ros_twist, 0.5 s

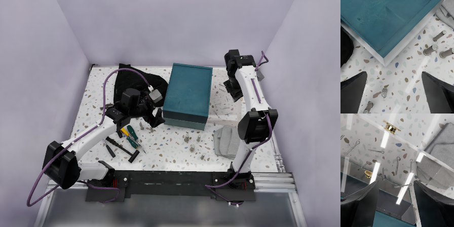R 369 -307 206, 16 -41 -90, -93 -36 0, 56. L 278 60 181, 44 -74 -51, -83 -56 10, 86. Camera -184 -15 979, 50 2 -87, 2 -100 -1

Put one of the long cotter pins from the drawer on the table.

right_twist: {linear: {x: -0.014, y: 0.037, z: -0.094}, angular: {x: -0.04, y: 0.01, z: -0.20}}
right_gripper: {position: 0.013}
left_twist: {linear: {x: 0.000, y: 0.000, z: 0.000}, angular: {x: 0.00, y: 0.00, z: 0.00}}
left_gripper: {position: 0.086}
